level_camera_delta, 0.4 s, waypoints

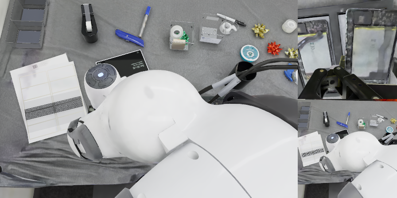R -65 833 226, 2 100 -3, -100 2 9, 76. Camera 899, 6 93 35, 100 -7 0

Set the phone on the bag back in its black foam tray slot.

R503517504503484502460
